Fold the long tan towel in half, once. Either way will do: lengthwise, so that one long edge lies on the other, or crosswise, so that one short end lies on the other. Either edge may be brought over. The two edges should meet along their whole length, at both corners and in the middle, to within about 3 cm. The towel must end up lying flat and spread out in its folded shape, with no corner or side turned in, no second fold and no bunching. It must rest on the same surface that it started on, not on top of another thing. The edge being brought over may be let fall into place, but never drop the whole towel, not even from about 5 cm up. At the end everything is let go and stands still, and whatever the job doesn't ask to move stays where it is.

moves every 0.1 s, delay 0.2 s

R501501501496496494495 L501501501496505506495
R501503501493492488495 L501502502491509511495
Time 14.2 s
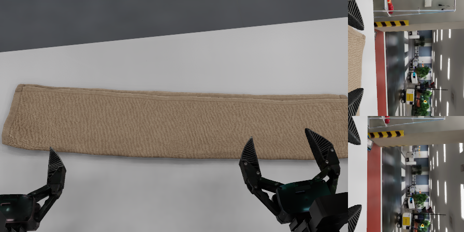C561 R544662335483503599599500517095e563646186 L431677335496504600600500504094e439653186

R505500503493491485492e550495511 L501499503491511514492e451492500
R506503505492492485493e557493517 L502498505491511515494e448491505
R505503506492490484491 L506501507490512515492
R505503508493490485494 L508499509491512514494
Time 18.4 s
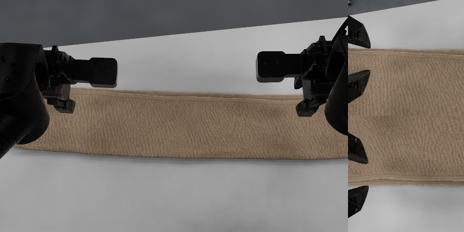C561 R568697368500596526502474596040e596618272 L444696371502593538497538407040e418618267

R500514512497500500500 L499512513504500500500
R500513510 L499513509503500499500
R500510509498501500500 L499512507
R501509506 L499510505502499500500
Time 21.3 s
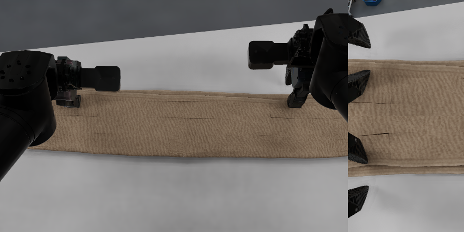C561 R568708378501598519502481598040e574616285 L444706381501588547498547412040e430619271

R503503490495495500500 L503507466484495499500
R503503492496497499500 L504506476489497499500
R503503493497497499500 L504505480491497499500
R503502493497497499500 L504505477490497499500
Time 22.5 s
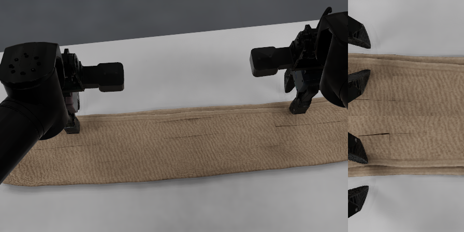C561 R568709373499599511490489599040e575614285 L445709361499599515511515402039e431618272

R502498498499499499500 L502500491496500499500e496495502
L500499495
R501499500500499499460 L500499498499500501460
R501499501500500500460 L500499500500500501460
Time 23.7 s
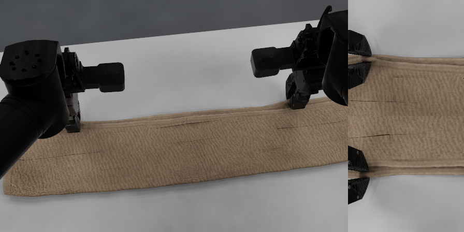C561 R568709372499600509488491599009e575614286 L445708357499599510512510401009e430617272

hold
R501494500506500501492 L501491498507500501492
R501491499508500501492 L501491498507500501492
R501484498513500502492 L501485499512502501492
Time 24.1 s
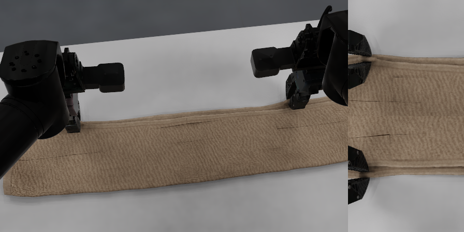C561 R568708372499599510488490599009e577614284 L445708357499599511513511401009e429617271

R500474497518500502491 L499475499518501502492
R501469491519499502491 L501470492520500502492
R502470484519499503491 L503470485520500502492
R504472480520500503491 L504471480520501502492
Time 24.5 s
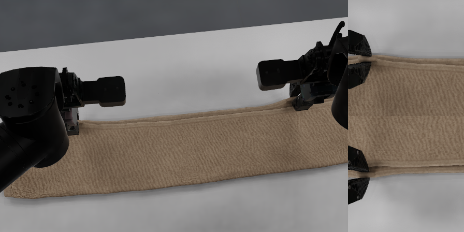C561 R568702370497596529489471595009e595618272 L446702355497595530512530405009e415622263

R505477473519500502491 L505476474520501502492
R504481469519500502491 L505481469519501502492
R505488466519500503491 L505489465518501502492
R505494464518499503491 L505494465518500502492
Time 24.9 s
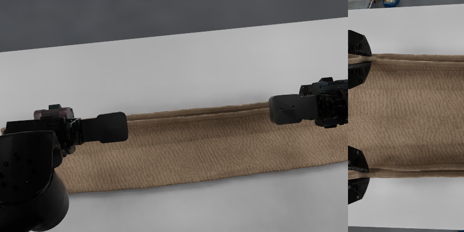C561 R569692362494583555490445583009e612617254 L447692347493583556510556418009e404628250

R506502464517500502491 L506502464518500502492
R505507467516500502491 L506507466517500502492
R503507478509500501491 L503508477510500501492e504518464
R502508483509500501491 L502509482509500500492e506517464
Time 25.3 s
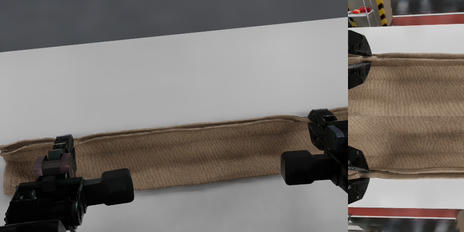C561 R571690349491564576492423564009e621613239 L448690334491564577507577437009e401635235

R501502489514500502491 L500505487513499501492
R502510484511500502491 L501510483511499501492
R502509489509500501491 L502508488509500501492
R501507494508500501491 L500505493508500500492
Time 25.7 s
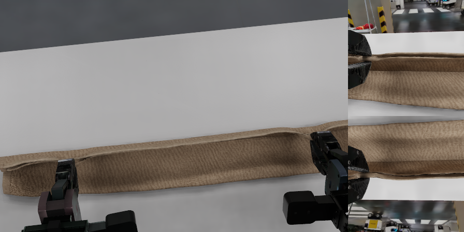C561 R572693342489551585494414551009e622614232 L449693327490551586506586450009e403642221

R500506495506500501491 L500503496507499500492
R500504496506500501491 L499501497506499500492e509506484
R500501499505500501491 L500499499505500500492e506505488
R500503499504500501491 L498500500505499501492
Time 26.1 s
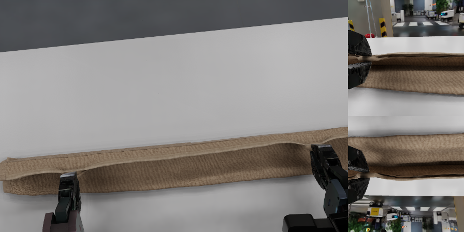C561 R573696338489542590495409542009e621617228 L450697323490542590505591459009e405645213

R500502499505500501491 L499500501506499501492
R500504498505501501491 L499501500506500500492
R499502500503501500491 L499499501504500500492
R499499502 L498496503
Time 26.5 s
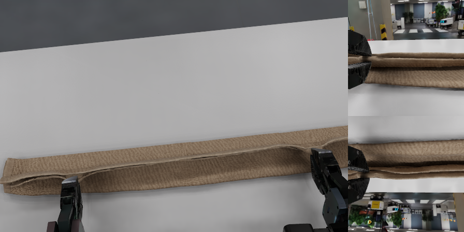C561 R573698337488536593496407536009e619620226 L450699321490536593504593465009e408646209

R500496503 L499493505
R500496504 L499492505
R500496504 L499492505
R500496504 L499493504
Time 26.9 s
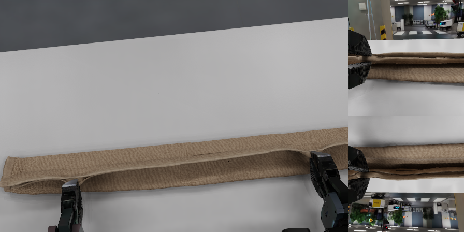C561 R573699336489535593496407535009e619621225 L450700321490535593504594465009e408647207

R500496503 L499495503
R500497503 L499498501
R500498502 L499499501
R500498501
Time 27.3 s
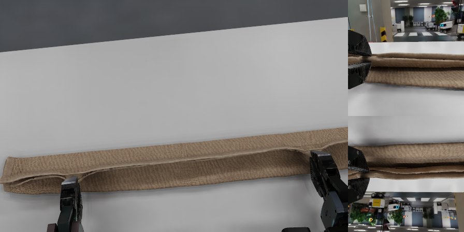C561 R573699336489535593496406535009e619621225 L450699322490534594504594467009e408647208

hold
hold
hold
hold
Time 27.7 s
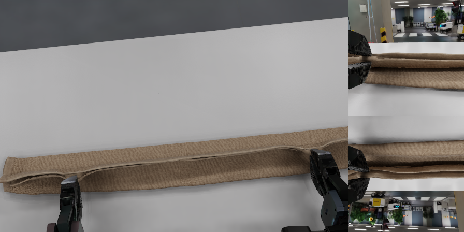C561 R573698337489535593496406534009e618621225 L450698322490533594504594467009e408647208

R500500500500500500515 L500500500500500500515
R500500500500500500515 L500500500500500500515
R500500500500500500512 L500500500499500500512
R499501500500499500506 L501500499499500500506
hold
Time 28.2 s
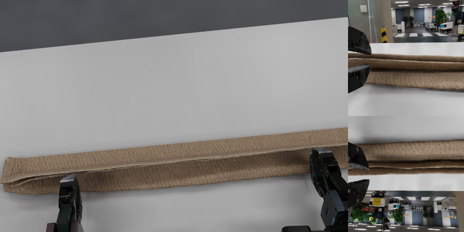C561 R573698337489534593496406534019e619621225 L449698322489533594504594467019e408647208

hold
hold
hold
R501497489499500500500 L500498489
